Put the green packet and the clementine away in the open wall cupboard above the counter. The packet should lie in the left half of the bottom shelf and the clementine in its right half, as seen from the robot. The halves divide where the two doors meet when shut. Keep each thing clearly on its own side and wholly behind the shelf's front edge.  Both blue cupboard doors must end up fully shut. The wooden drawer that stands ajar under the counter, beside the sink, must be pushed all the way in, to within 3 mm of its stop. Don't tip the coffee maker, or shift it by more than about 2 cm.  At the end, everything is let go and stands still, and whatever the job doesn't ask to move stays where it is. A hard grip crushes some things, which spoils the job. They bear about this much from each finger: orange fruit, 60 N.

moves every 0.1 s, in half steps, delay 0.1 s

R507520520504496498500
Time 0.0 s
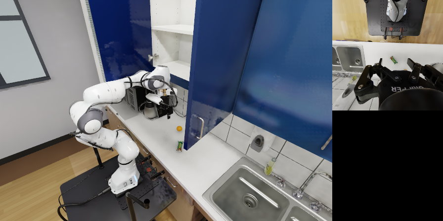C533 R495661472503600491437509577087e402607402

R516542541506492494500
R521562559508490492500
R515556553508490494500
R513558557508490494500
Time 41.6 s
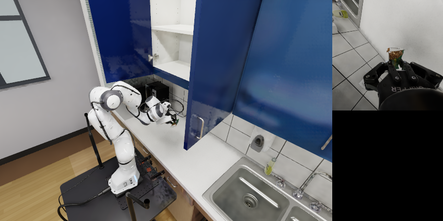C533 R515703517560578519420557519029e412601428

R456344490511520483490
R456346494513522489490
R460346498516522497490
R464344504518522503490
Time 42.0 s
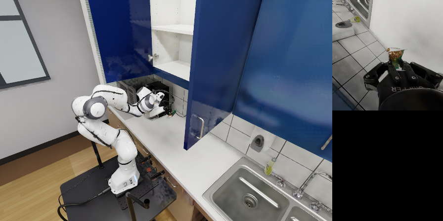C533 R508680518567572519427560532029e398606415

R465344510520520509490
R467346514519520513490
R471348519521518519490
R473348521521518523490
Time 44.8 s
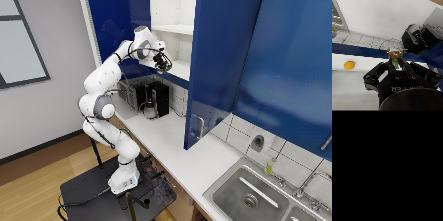C533 R494597531536582544423500564029e412601415

R521504519
R542506540
R561508561
R576508578
R585506589
R587502589
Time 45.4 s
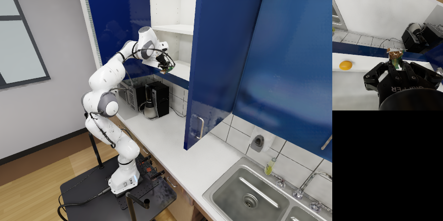C533 R500599539535583544423499564029e417599421

R587500589
R588498587500502494490
R588496585498502494490
R588496585498502492490
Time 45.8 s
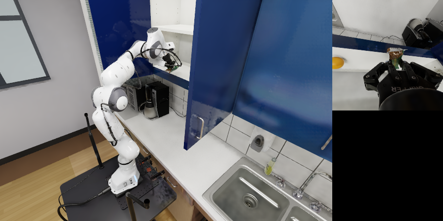C533 R510601550534583544423497563029e426598431

R590496587498502492490
R590498587500502494490
R584502582500502494490
R576506574500502494490
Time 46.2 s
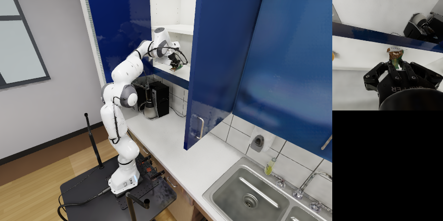C533 R520602561534583544423498564029e436599440

R567506562500502494490
R555504551500502494490
R544506536500502492490
R535510528498502492490
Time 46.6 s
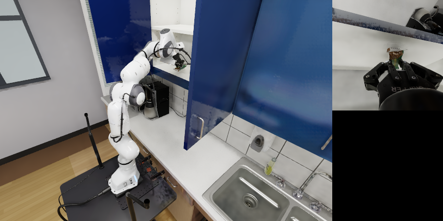C533 R527605568534583544423497564029e443601447

R527512521498502492490
R523512517500500492490
R523512517500500492490
R519510513500500492490
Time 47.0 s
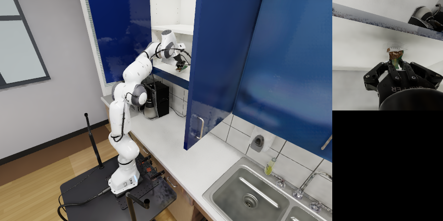C533 R529607569534583544423498564029e445602449

R517514511500500492490
R516516509498500492490
R514516507498500492490
R512514505498500492537
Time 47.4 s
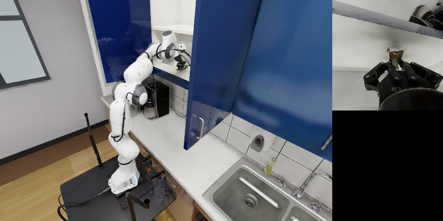C533 R530608570534583544423497564029e446602450

R512512505498500492536
R512508503498500492537
R512508503498500492528
R512508503498500492518
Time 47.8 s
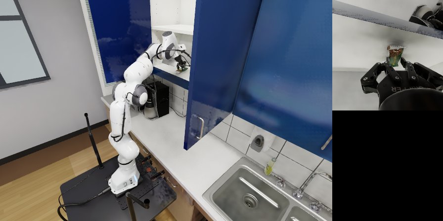C533 R530608570534583544423498564052e446602450

R510508503498500494509
R506506500
R502504498
hold
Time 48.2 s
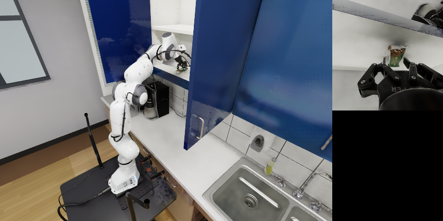C533 R531609571537582544423500564065e446602450

hold
R498498496
R498498496
R498498498
R498498498
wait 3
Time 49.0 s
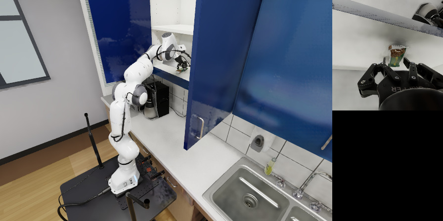C533 R531609571537582544423500564065e445602449

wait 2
R481470481
R466440462
R443436447502500500522
R425444440502500500522
R415464439504498500518
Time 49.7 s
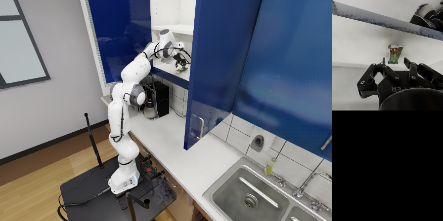C533 R527602567539581544423502564073e442601446

R428486452502498504509
R427500450504498504500
R425504450504498504500
R417504448506498502500
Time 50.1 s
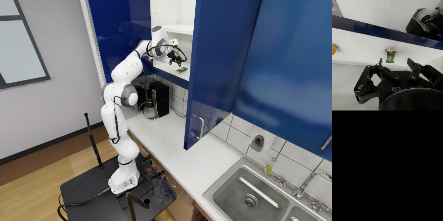C533 R517598559540580545423503564087e433599438

R430502456508498502500
R426498456508498502500
R422498456510498503500
R416496454510496501500
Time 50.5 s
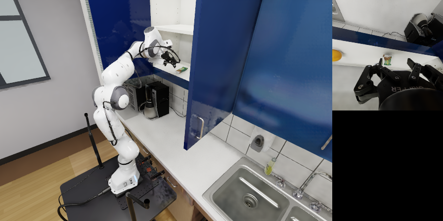C533 R505598551540579545423503563087e422598429

R428496464510496501500
R422494466510496501500
R418494468510496503500
R407492469512496503500
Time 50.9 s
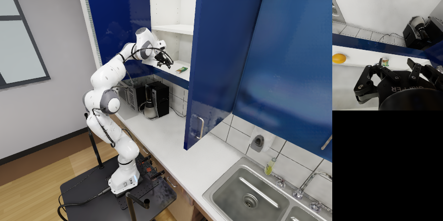C533 R495597545542578547422504563087e413600421

R421492476512496503500
R417490478512496503500
R413488481512496503500
R405486483512496503500
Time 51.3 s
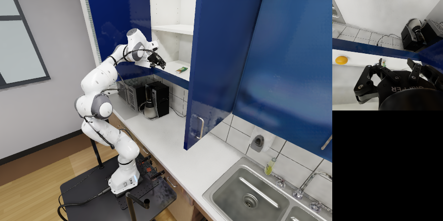C533 R484596540543576549422504562087e406603414

R419486488512496505500
R414486490510496505500
R408484491510494505500
R398484491510494505500
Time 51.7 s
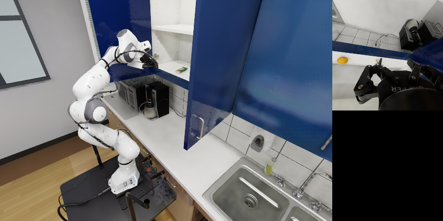C533 R473594537544573552422504562087e400606408

R412486493510494505500
R410486493508496504500
R406486493508496506500
R396484497508494506500e489516471
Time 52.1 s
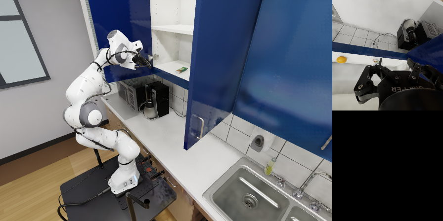C533 R461593536546571554421504561087e396609404

R412484497508494506500
R408482497508494506500
R408482497508494506500
R398480497508494506500
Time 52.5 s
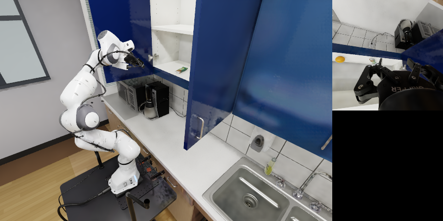C533 R450592536546569556421504561087e393612401

R412482497506494506500
R408480497506494506500
R402476497506494506500
R392472498508494506500
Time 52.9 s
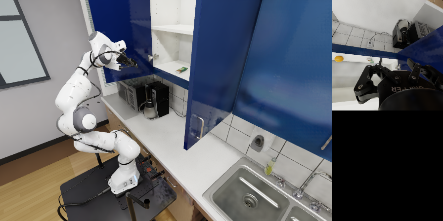C533 R438591535547566558420504560087e390615398

R406472499506494508500
R404470497506494508500
R402468497506492508500
R392466498506492506500
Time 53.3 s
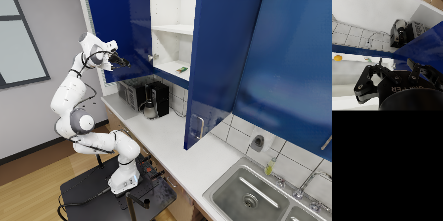C533 R425589535548564560420504560087e387617397

R406470497506492508500
R402470495506494508500
R400468495506494508500
R390466494506492506500
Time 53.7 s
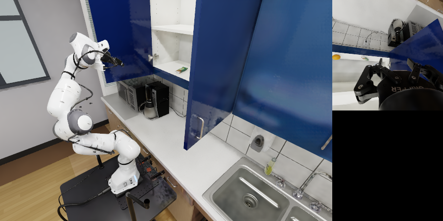C533 R413588535548562562419504559087e386619396

R406466495506494506500
R406466495506494506500
R404464495506494506500
R396462497506494506500
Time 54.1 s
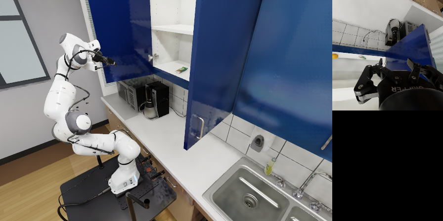C533 R401587534548559565418504557087e384620397

R412464495504496506500
R409464507504496506500
R409464517504496506500
R400462527504494506500
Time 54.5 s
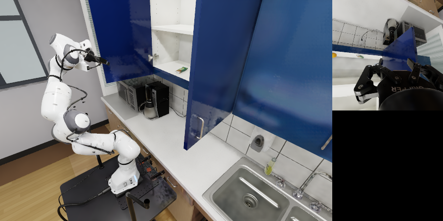C533 R388585535549557566418504557087e381621399

R417464526504494508500
R424466540501494510500
R429466556501494512500
R426466570499494512500
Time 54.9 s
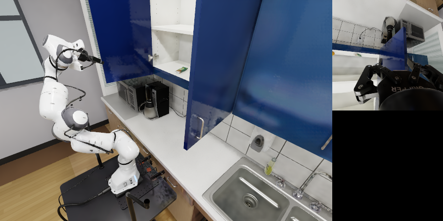C533 R379585539550554567418505557087e378621404

R441466559499494514500
R460464566499494514500
R476462571499492514500
R483462565499492514500
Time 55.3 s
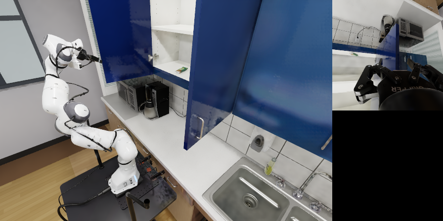C533 R373585551551554567419506558087e377619415

R511462559501492514500
R533458550501492514500
R526458531503490514500
R539460514503490512500
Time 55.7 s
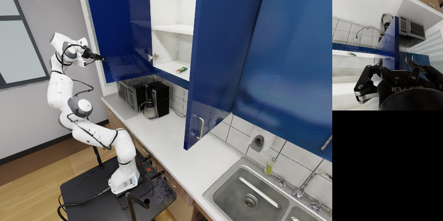C533 R379585559551556565420504559087e378617422

R552462497502490508500
R549466489502490506500
R546470460502490506500
R539474436502492506500
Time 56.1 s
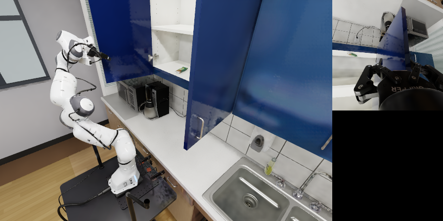C533 R387584560551557565420503560087e380615421

R544474416502496506500
R542474424
R548476422502500502500
R552480419502502500500
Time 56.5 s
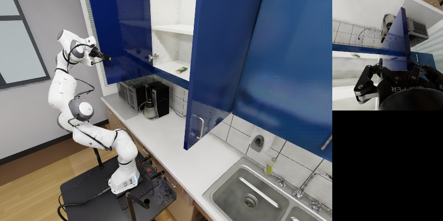C533 R393583550549558565420501560087e381616412

R559482413502502500500
R552482423
R556482421502502502500
R560484421500504502500
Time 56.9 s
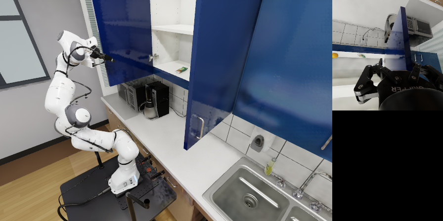C533 R401582541552557564422501563087e381619405

R564486417500504502500
R554486429
R560486429500502500500
R564488427498504500500
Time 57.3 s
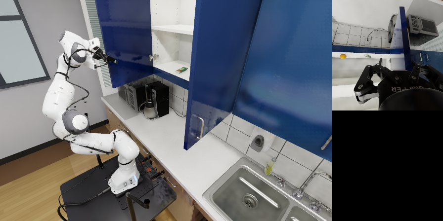C533 R409582532555557562425500566087e380622399

R570488424498504500500
R559488435
R563488435498502500500
R567488435498502500500
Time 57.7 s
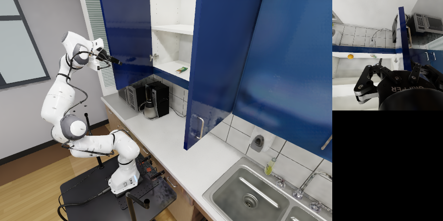C533 R419582523558557559429500570087e380624395

R574488432498504500500
R561488441
R565488445498502502500
R569488448498502502500
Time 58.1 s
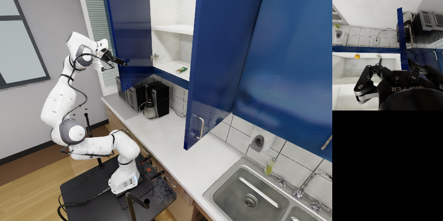C533 R428582517560557556432500573087e380626392

R577490448498502500500
R564488455
R570488458500500500500
R574486464500500500500
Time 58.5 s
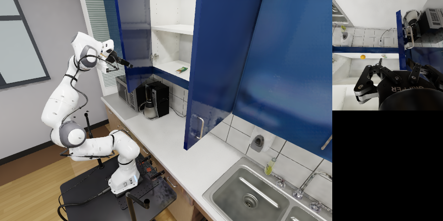C533 R440582510563558552436500577087e380627390

R584484464500502500500
R572484472
R579484476500502498500
R585482480502502498500
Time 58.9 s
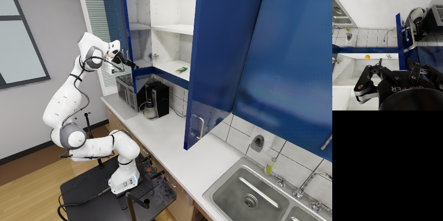C533 R451583505565558549439500579087e381627389

R595480483502504498500
R583480486
R589480491500502498500
R594480497498504498500
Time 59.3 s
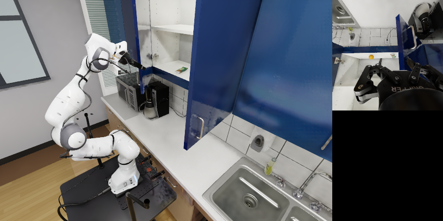C533 R462583502567557547442499582087e382626390

R602478499498504498500
R590478503
R594478507500504500500
R598478511500504500500
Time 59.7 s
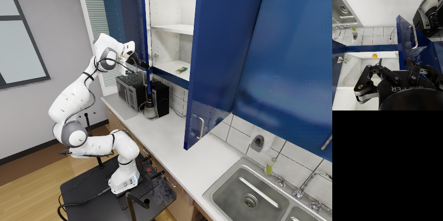C533 R475583502569558544446500584087e383623393

R605478514500506498500
R589478513
R593478519500504500500
R595478523500504500500
